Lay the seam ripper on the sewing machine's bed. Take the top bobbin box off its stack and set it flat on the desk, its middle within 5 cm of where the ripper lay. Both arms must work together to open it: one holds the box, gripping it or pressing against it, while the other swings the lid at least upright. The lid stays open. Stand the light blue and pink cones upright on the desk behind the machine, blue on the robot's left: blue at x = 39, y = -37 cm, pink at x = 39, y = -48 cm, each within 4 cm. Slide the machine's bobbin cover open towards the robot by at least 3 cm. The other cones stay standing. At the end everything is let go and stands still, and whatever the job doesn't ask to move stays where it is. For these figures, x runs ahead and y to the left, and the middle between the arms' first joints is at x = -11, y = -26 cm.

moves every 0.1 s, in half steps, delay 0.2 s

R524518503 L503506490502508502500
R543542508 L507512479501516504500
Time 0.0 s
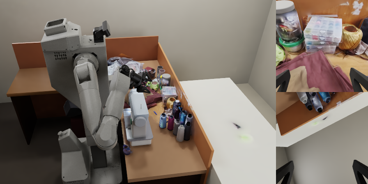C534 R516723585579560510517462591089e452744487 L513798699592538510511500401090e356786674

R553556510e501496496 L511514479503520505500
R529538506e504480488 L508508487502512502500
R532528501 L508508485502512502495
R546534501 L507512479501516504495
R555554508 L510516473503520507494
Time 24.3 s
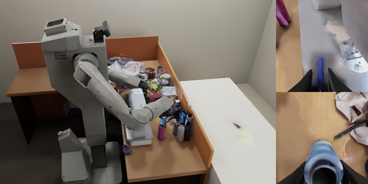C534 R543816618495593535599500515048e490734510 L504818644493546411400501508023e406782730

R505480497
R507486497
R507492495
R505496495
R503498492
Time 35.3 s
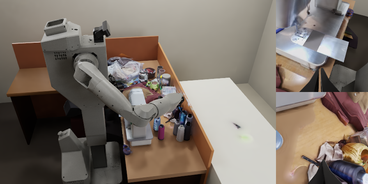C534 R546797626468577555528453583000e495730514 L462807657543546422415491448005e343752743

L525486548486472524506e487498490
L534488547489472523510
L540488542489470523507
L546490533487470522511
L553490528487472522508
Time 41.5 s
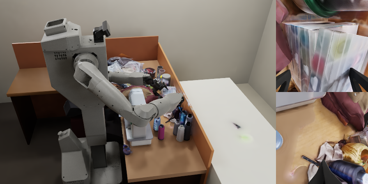C534 R546797626468577555528453583000e495730514 L553817703568572515570431516087e411787719

L468510499
L467510493
L465510491e480488525
L475510494e488488525
L486508502
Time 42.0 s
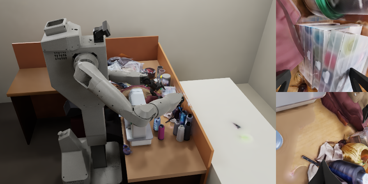C534 R546797626468577555528453583000e495730514 L547817703568572516570431515087e406785724

L493488505497508493500
L492464501496518483500
L487472508497526477495
L482494516497528475495
L479512521497526475494e432498498
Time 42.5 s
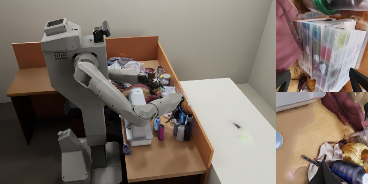C534 R546797626468577555528453583000e495730514 L546812703574566508566425511086e401783728

L475518519497526477495e433504486
L476518511495526477494
L477516503495528477494
L480510513497526477494e462496497
L482506528499524476494e471500492
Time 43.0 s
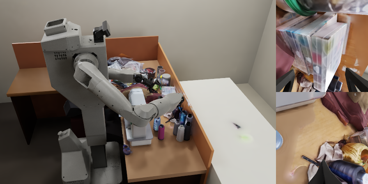C534 R546797626468577555528453583000e495730514 L543810707588545486546411499074e388781731

L490506517498512486500
L486514496497514492494
L488506498496520485495
L491500509498518484500e495504493
L491506523502514486495e497504492
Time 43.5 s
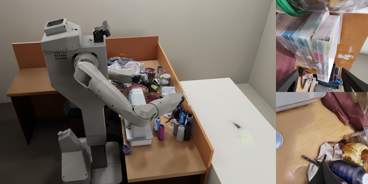C534 R546797626468577555528453583000e495730514 L541810709591529469529404494063e383780732

L492500513497516481495
L488508498496520483500
L492510503499510494500
L501498508
L504490503
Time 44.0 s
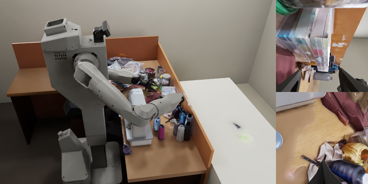C534 R546797626468577555528453583000e495730514 L538812712588516455514401492056e383779732

L502494498
L502496498
hold
hold
hold
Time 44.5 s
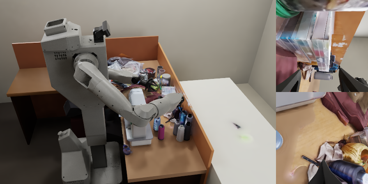C534 R546797626468577555528453583000e495730514 L538811713588516455513401492056e383779733

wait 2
L509500495503490510500
L520500491503478523500
L523494479501474524507
L522494473501474524507
L522498477503474525508e519536436
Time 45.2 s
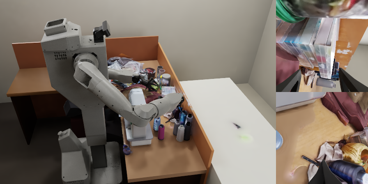C534 R546797626468577555528453583000e495730514 L541811713590528467527404492059e385781729

L525494479501474524505e528536431
L527494478501472524506
L529490478501472524500
L529488480503474523506
L529488482503474525505
